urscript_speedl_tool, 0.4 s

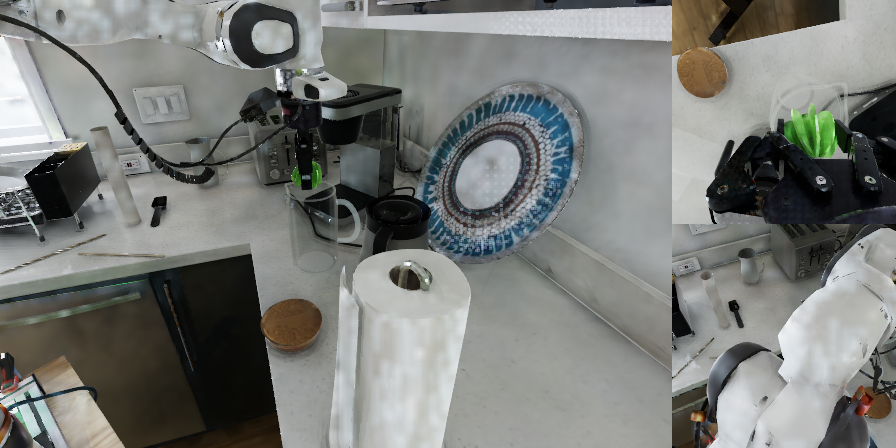R -69 291 674, -1 100 1, -8 -1 100, 61. Camera 514, -1 51 86, 100 2 0

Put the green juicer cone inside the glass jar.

speedl(in_tool([0.001, 0.002, 0.013, 0.00, 0.00, -0.01]), a=5)
rq_move(194)
